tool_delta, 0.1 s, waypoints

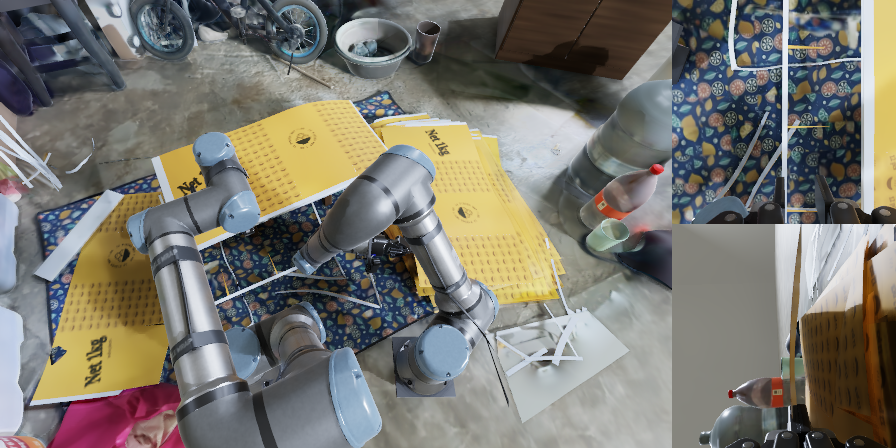R 279 1073 523, 99 7 -9, -7 100 3, 3. L -234 816 462, 0 100 0, -43 -1 90, 24. Camera 1208, 0 86 50, 100 0 0

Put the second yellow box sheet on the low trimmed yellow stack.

R504518492499500501498 L501500500500500500501
